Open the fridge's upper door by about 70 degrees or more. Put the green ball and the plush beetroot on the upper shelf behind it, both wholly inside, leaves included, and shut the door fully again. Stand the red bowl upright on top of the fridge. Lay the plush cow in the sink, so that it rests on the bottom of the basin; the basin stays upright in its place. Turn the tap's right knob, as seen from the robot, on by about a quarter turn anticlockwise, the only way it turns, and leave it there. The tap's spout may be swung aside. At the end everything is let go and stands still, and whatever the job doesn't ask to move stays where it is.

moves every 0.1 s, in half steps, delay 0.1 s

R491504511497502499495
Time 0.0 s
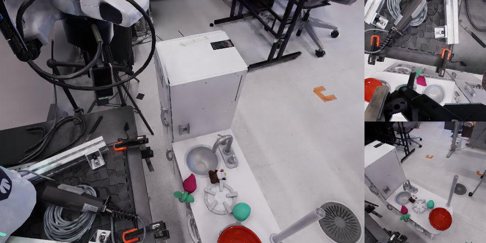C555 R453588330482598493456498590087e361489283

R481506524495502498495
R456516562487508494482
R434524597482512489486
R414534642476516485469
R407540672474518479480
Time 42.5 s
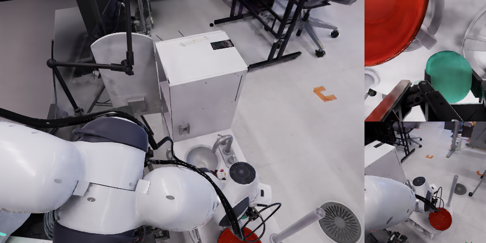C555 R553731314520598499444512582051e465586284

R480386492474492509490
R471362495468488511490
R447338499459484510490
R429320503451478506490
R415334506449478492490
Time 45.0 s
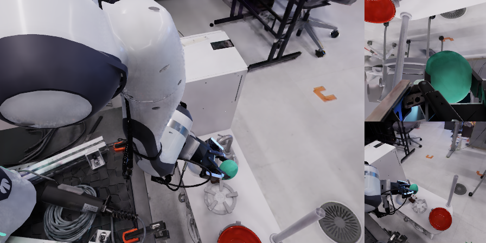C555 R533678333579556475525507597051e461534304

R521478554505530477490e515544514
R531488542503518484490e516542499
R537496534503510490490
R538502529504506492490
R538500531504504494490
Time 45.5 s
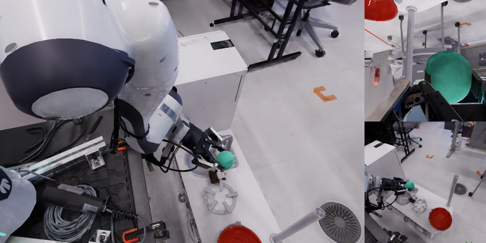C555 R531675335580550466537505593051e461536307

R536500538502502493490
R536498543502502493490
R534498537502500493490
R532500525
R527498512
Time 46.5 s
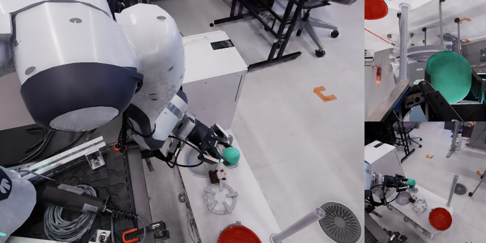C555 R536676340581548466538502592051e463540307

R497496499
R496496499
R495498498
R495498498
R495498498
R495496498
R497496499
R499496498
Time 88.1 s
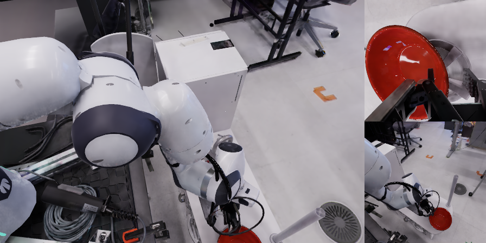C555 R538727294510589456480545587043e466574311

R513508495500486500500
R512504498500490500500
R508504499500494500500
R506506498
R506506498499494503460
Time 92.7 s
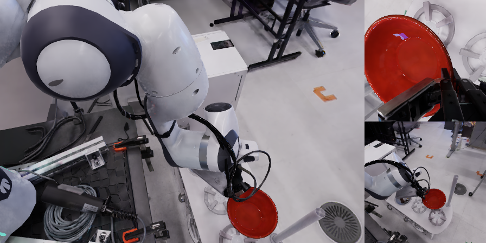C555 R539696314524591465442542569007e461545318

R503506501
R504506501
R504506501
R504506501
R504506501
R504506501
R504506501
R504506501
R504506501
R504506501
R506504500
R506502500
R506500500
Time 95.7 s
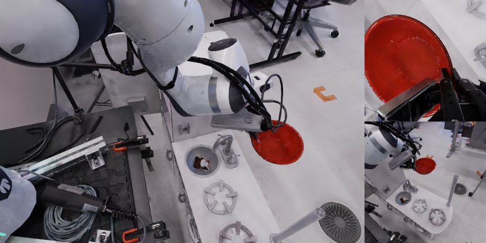C555 R554660357542590488415543531006e454528317

R491378609493436505493
R485380611493434505493
R473386613494430506493
R466390616494428506493
R448404618494420508493
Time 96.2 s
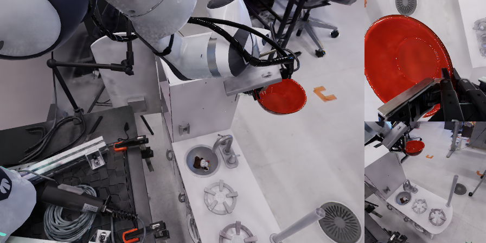C555 R554639381543590506410543492006e452522313

R435416618494414508493
R411448616495408510493
R394476611495404510493
R373512599497402510493
R361538588501400508493
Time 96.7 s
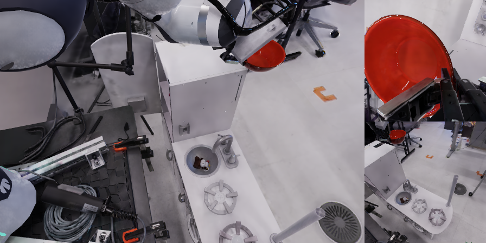C555 R540628405531592525428540443006e453521308

R375550562502410506493
R396550542505422502493e525528468
R428540523506438500493e520524472
R448530514508450497493
R460520507506462498493
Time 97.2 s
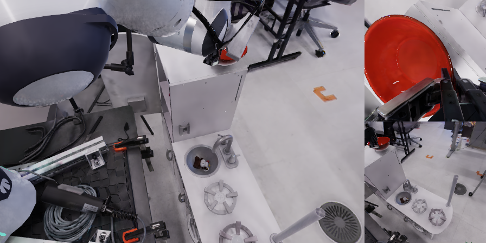C555 R523639413515592536463539416007e457526303

R468512505506470498493
R476504504506478498493
R476500504504482499493
R478498503504486499493
R477498502503490501493
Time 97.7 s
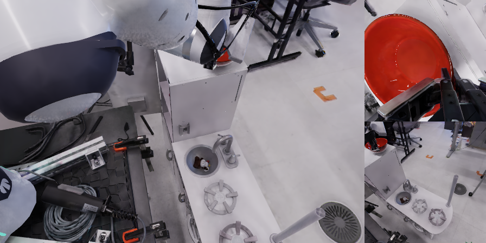C555 R522640413513591539472541413006e459528302

R479498501503492501523
R479498501503494501523
R481498500503494501523
R483498500503496501513
R489498498
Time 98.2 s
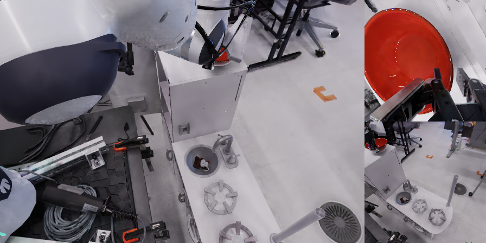C555 R520640414512591540474542413030e459528301

R495498498
R499498498
hold
hold
hold
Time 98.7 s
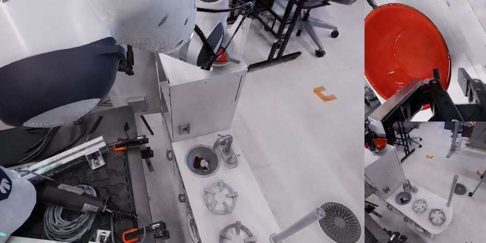C555 R519640414511591541475542413030e459528300

hold
hold
hold
hold
hold
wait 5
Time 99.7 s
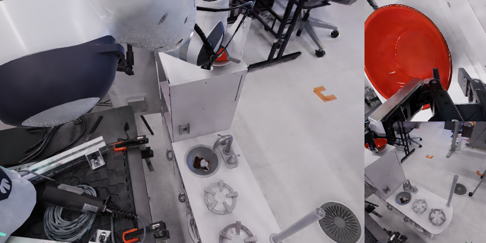C555 R519640414512591541475542413030e458526299

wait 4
R489484487497498499500
R480468477497496499500
R480424460496496499495
R482386447494496502495
R483340457493500509472
R481312475488502515476
R455308522486502520477
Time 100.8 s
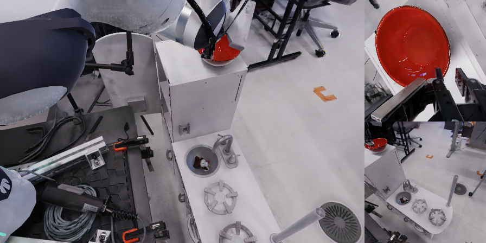C555 R517620409508592539473539412012e452518296

R432316561482502521487
R404366601479502520500
R388414623477506520500
R376470632476508517500
R376506630475510513500e493532625
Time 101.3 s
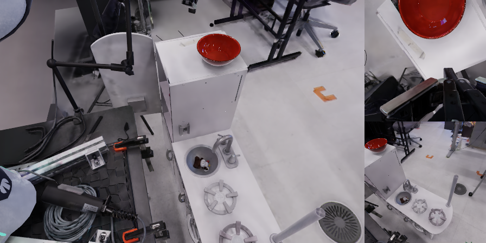C555 R495596426497597525470523407000e443509306

R379538622475512509500e491542626
R382554617477512506500
R384576610477512502500
R386594605478512499500
R390614597482514496500
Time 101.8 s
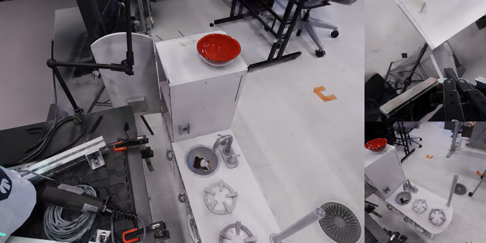C555 R465604447496599509466507406000e437513327

R392628592483516493500
R396638578481518488500
R398642565480518484500
R416642540480518479500
R434640518480518477500
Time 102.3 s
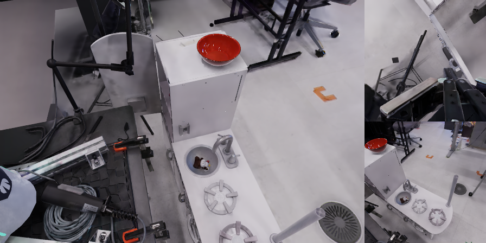C555 R439626460504600497460499408000e430523345

R469616483479518476500
R494592458478518474500
R519550434479516476500
R532518415479514476500
R539502398476514474500e486460484
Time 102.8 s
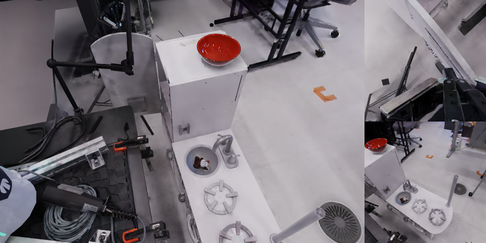C555 R432640454516597484452493413000e423528353

R543494379473516471500e482450479
R557496370471520466500
R566500367470522462500
R590506382472524457500
R613508398476522455500
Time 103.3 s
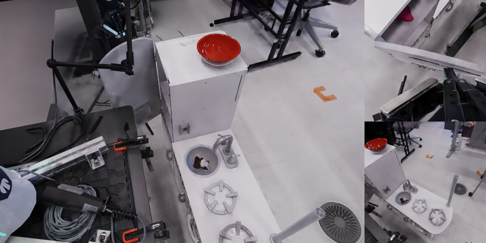C555 R442639435529589466440489421000e421523352

R621510427481518456500
R622510449486516458500
R606510470488512466500
R591510488491510469500
R572514500493506475500
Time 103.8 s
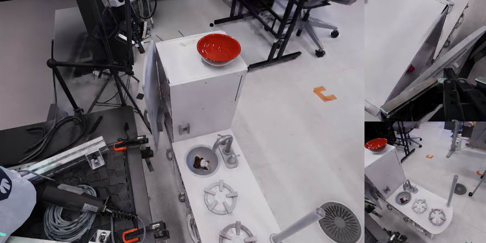C555 R463637424544578454430497428000e420523352

R560520507495504479500
R543524508494502483500
R534526507495502487500
R523526507496502489500
R517526507495502491500
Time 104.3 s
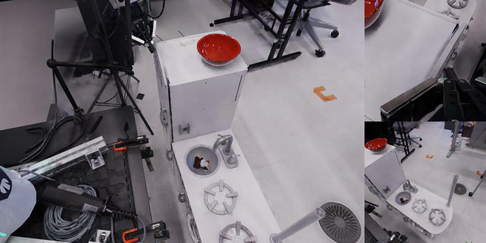C555 R469637423548574453429501429000e420525353

R513526506495500493500
R511528507495500493500
R511528507498500494500
R511528507498500494500
R511528507
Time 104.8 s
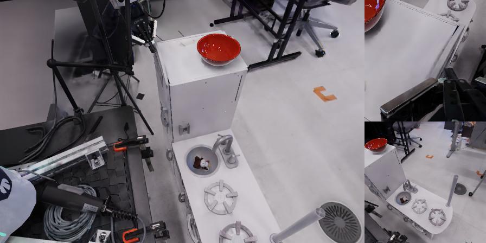C555 R469637423549573452429501430000e420526354

R511528507
R511526507
R513524506
R515520506
R517516505
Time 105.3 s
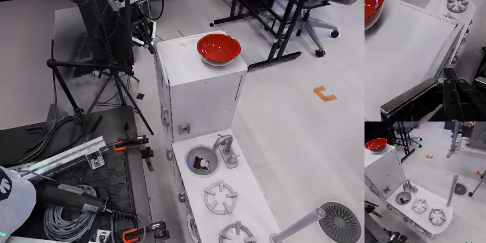C555 R468639424550571451429501430000e420528355

R515510507
R515502507
R515496507
R515494507
R515494507
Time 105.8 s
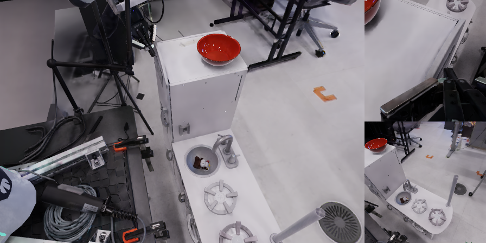C555 R468641423550571450429501430000e420529356

R499478503502500499500
R485464499499500498500
R470430504499500496525
R456398507498500494525
R451384506498500494540
R454380503496500495540
R459410493495500498540
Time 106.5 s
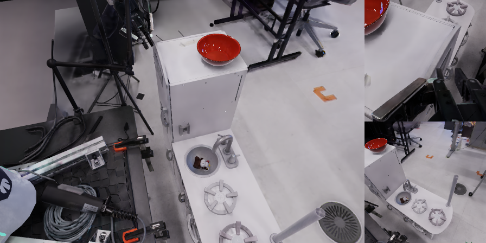C555 R465629427553569450429504430031e418527356

R462440483494500502540
R469468479494500506540
R473482478494500506537
R476486479494500508527
R476486479496500508517
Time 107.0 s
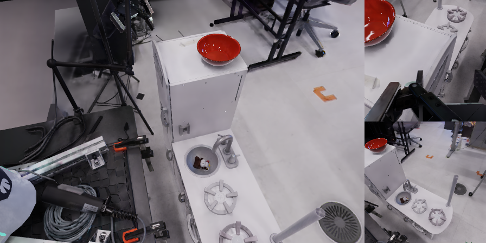C555 R463623427554567450429505430083e415524355

R476486481496500508508
R476486481496500508500
R479486482496500506500
R484486484
R489490487
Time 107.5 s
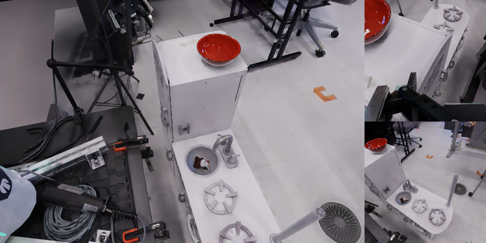C555 R461622426552568448428501430087e415523354

R495496491
R501500496
hold
R503504501
R503504503
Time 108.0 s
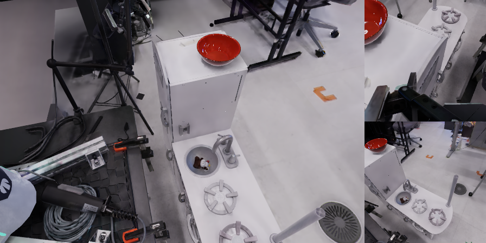C555 R460621424552568448429501430087e415521354

R503502503
R503502503
R503502503
R504502505
R502502506
R502502506
R502502506
R502502506
R502502506
R502502506
R501502504
R501502504
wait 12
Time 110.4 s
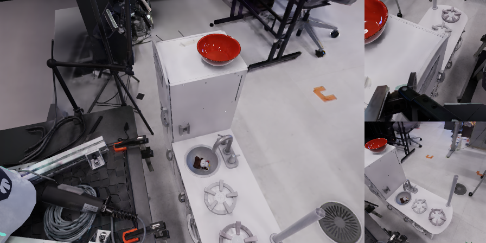C555 R460621425552568448428501430087e415522354

done
